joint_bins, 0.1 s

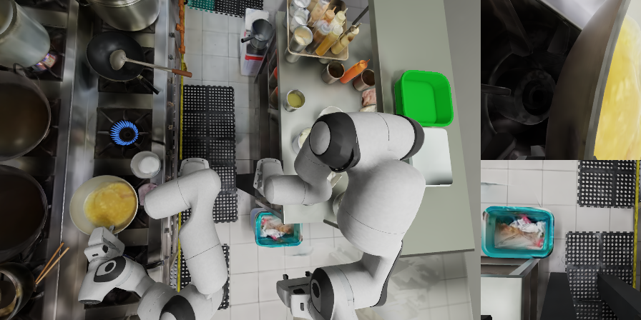R joints 0 -38 1 -159 0 120 44, -328 -207 395, 1 1 -100, -2 100 1, 78. L joints 22 72 -59 -130 38 131 55, -197 585 102, 69 12 -71, 69 15 70, 14. Camera 54 105 1045, 9 -15 -98, -1 -99 15

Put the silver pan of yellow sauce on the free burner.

128 128 128 128 128 128 128 255 125 132 133 133 130 129 130 0
